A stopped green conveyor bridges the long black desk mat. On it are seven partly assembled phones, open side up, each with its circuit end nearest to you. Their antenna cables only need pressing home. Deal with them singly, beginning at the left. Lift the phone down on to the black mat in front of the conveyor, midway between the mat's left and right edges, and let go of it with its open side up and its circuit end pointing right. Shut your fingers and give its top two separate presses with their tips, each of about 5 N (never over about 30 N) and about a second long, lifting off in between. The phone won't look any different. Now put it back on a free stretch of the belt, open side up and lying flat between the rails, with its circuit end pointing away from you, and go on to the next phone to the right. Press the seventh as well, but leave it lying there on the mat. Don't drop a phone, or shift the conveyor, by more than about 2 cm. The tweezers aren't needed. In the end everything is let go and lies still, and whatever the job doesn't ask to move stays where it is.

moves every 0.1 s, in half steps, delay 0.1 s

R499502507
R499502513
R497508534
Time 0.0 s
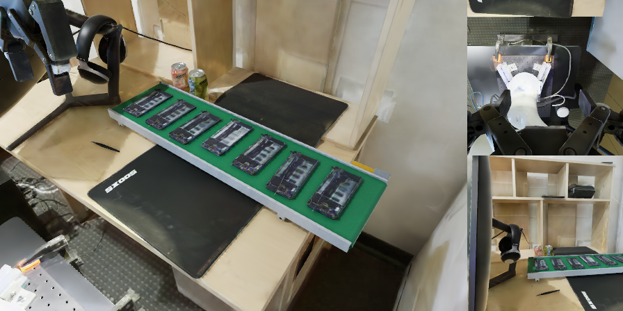C541 R442554342499598480582490444088e367500265

R495512554503500500500
R492522582
R491530603506502500500
R487542627
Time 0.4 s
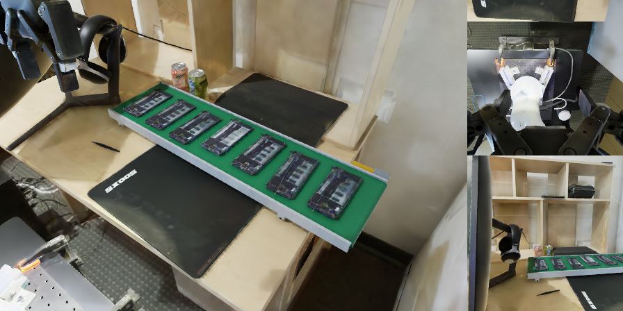C541 R442556348499598481582490444088e369498268

R486550646506502500500
R486560657
R487564664504504501500
R487570667506504503500
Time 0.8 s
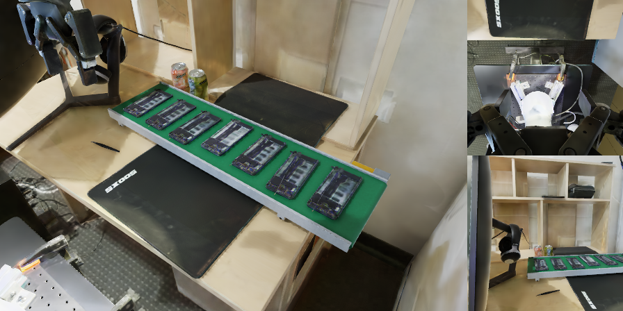C541 R440565367501599484582491444088e375493277

R487572670506504503500
R487576670506504503500
R486580671504504504500
R484584673504504504500
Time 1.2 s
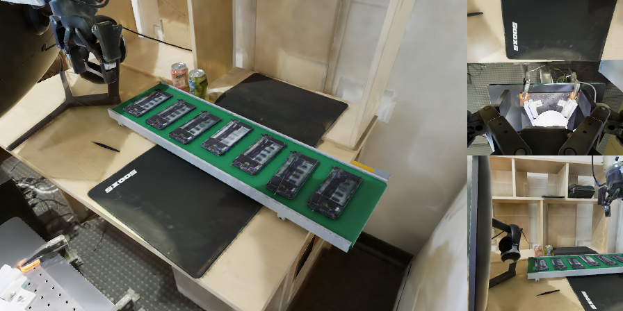C541 R438577390501599488582492443088e385488292

R484586673504504504500
R485590675506504503500
R486594674506504503500
R489596674504504501500
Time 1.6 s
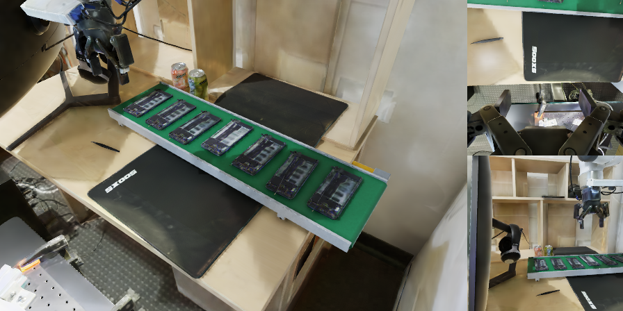C541 R435590413500600491582495443088e395488311

R492600674504502501500
R493602675504502499500
R494606677504502499500
R493608678504504499500
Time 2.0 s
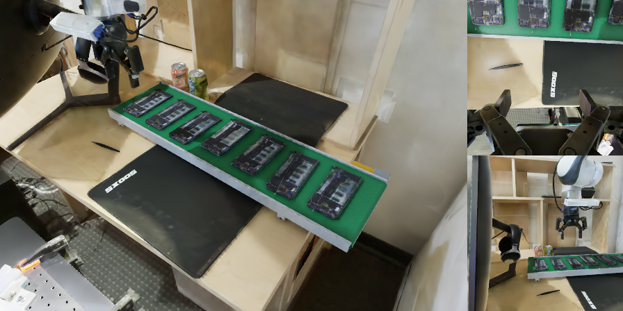C541 R433605436499600494581497442088e406494331

R492610680506504500500
R493610678507504499500
R496612678507502499500
R499604667506502497500
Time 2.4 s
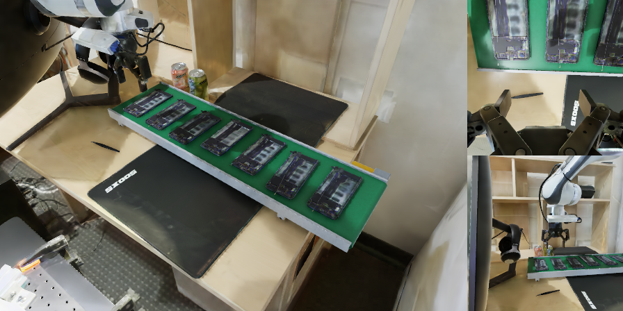C541 R430621458499600496581499442088e413508351

R501598656506502497500
R504580633504504496500
R505566612503504494500
R508544583500504494500
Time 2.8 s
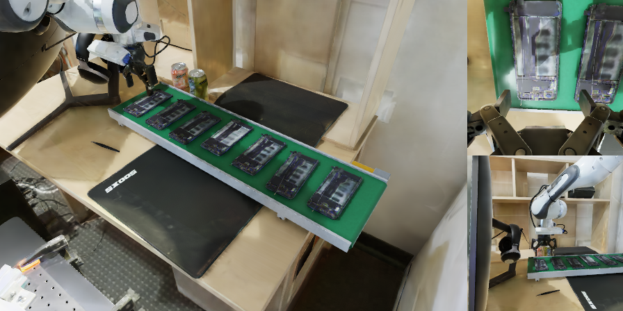C541 R428636478498600500581502441088e415526366

R509526559
R510510538
R510500524
R510494513
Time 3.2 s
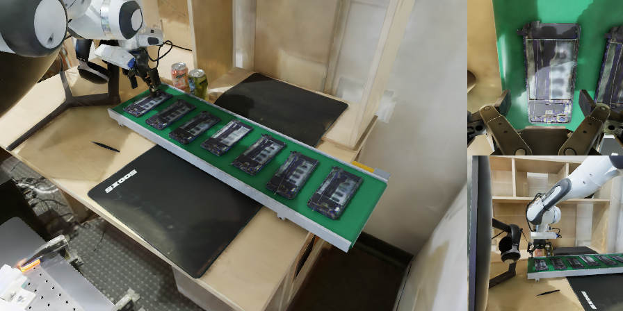C541 R428642486498600501581502441088e415536372

R507494507
R507494504497500494500
R506496503497500494500
R504498501
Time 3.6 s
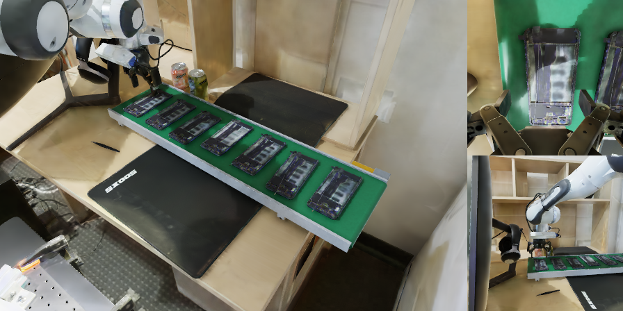C541 R429641487499600501581502441088e415537372

hold
hold
hold
hold
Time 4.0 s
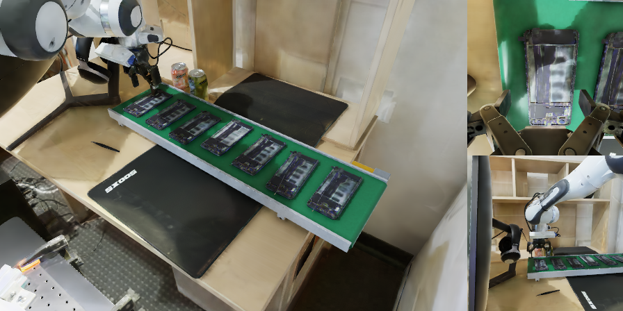C541 R429641487501600500580500441088e414538373

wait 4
R501504496
R504510490
R506522486
R506532483
R504538487
R501538493
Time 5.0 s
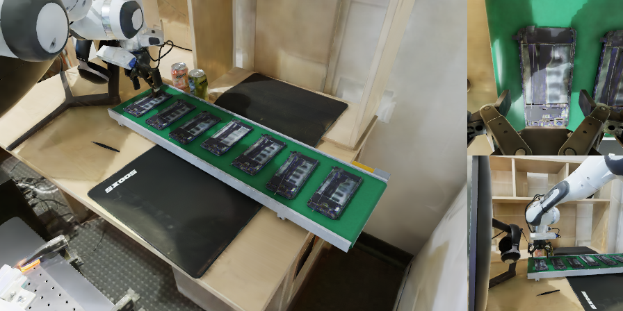C541 R430644485501600498580498440088e414539373

R501534499
R501528501
R501522501
R503516503
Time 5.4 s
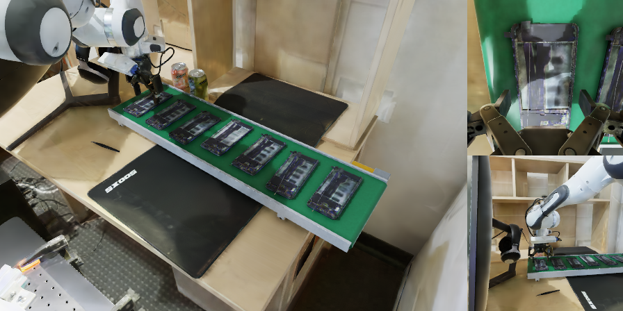C541 R430648485501600498580498440088e414540374

R503514503
R503512503
R501510504
R501508504
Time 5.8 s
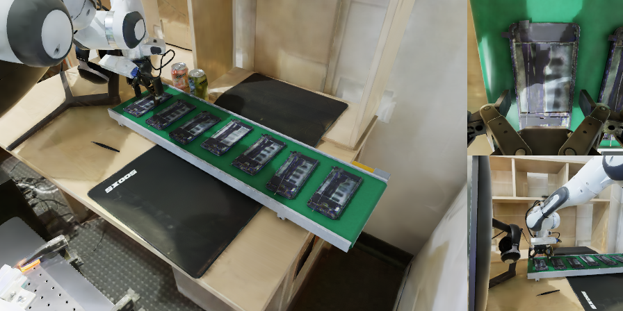C541 R430650484501600498580498440088e414541374

R501506504
R501504504
R501504504
R501504501
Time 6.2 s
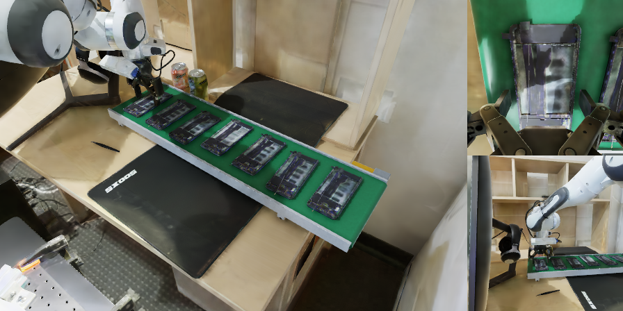C541 R430650485501600499580499440088e414541374

R501504496
R501500496
R500498494
R499494496
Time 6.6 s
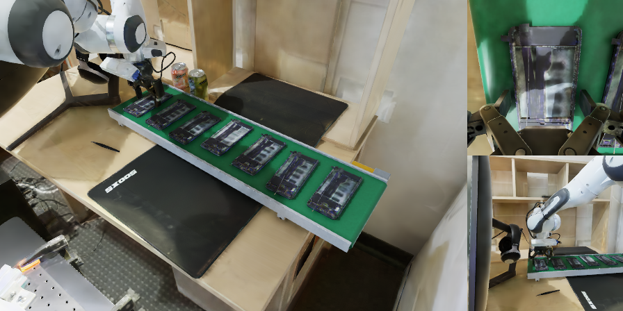C541 R430651485501600500580500440088e415541374

R497492497
R497492497
R497492497
R497494497
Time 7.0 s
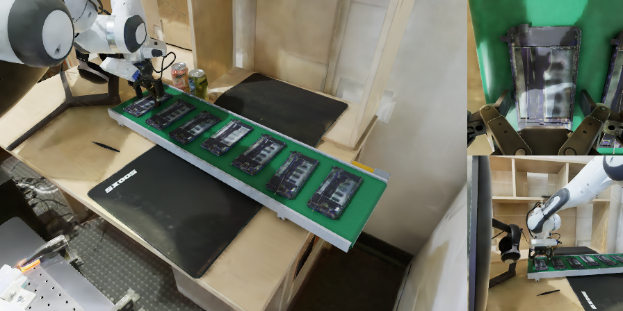C541 R430651485501600500580500440088e415541374

R497496497
hold
hold
hold
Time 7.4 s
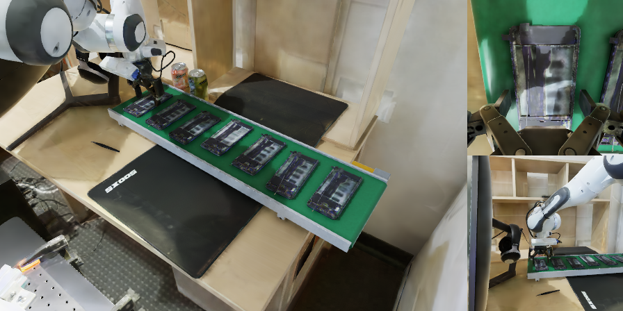C541 R430650485501600500580500441088e415540374

hold
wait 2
R500500500499500501460
R500500500499500501460
R500500500499500501460
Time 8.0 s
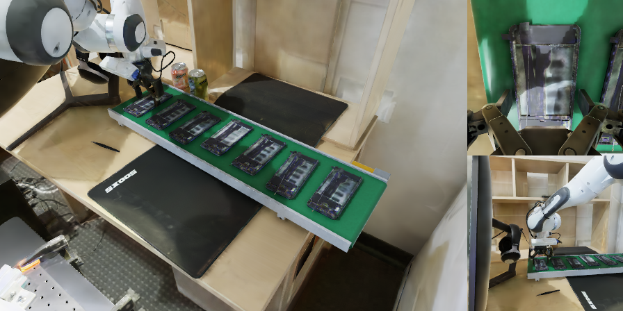C541 R430650485500600500580500440081e415540374

R500502500499500501460
R499500499499500501460
R499500499499500501460
R499488499
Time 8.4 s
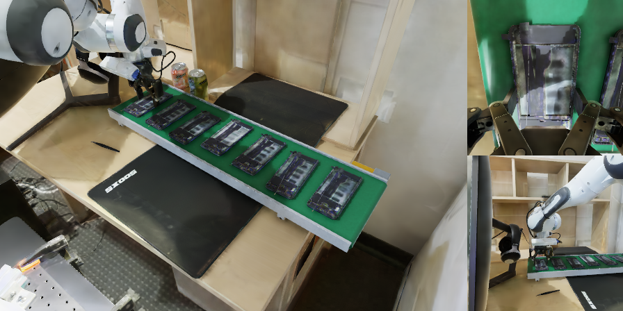C541 R430650485500600500580500440076e415540373

R500476500
R504462490500494500490
R507448482500488500490
R518456448500474500490
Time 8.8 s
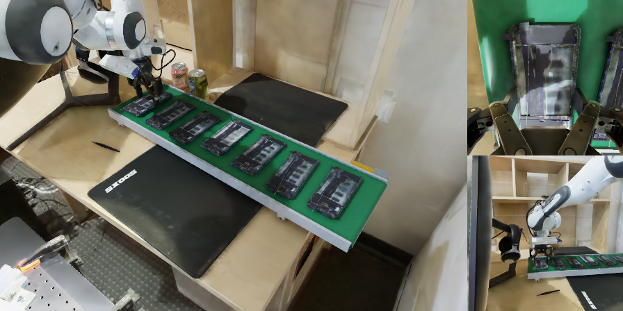C541 R430648484500600500581500442076e415538373

R528468415500464500490
R541482370500446500490
R554488340504434499490
R559492314504424499490
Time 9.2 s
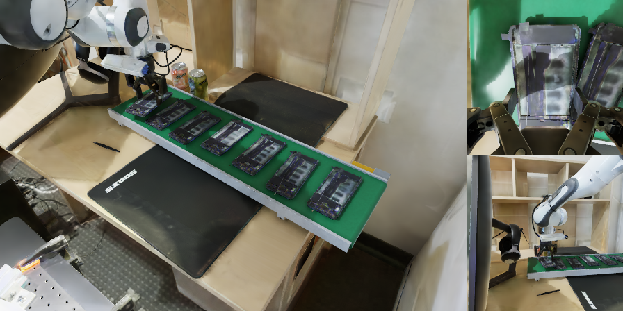C541 R435645474499600498592500460076e419529367

R559488300506418497490
R556486294506414497490
R555484296506414497490
R552482299507414496490
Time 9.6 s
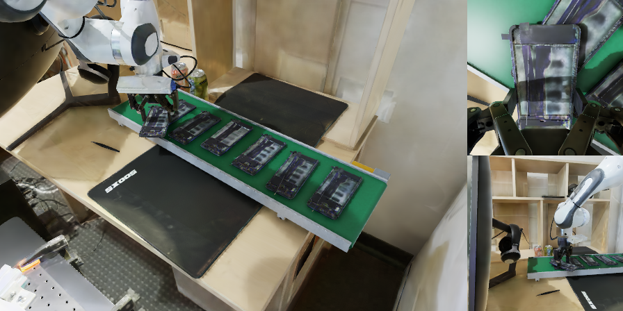C541 R445645448498600497600502501076e425515352

R553482303507414496490
R555484307510414496490
R556486311510414496490
R552504327510422496490
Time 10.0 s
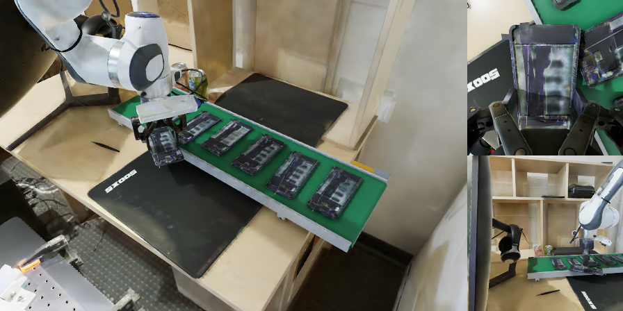C541 R454645418497600496589504545076e427504336

R547520344510428496490
R534540382510444496490
R528552415508454494490
R518554456508472494490
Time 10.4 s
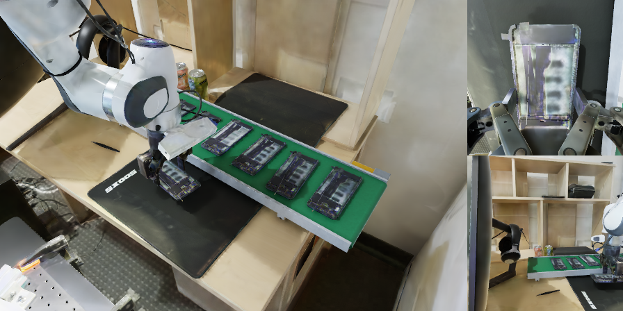C541 R461650393497600496568504573076e428499326

R513554487510484496490
R510546510508492497490
R509540520508496497490
R510530524508500497490
